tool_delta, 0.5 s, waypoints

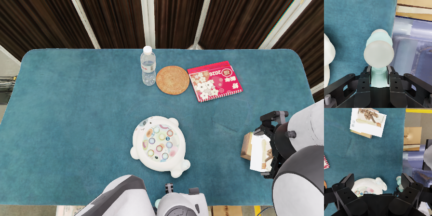R 237 420 55, 0 100 -2, -2 -2 -100, 85. L 35 695 -80, 0 100 0, 14 0 -99, 24. Camera 727, 1 93 37, 100 -1 0

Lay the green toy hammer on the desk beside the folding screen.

L500500416500500500476
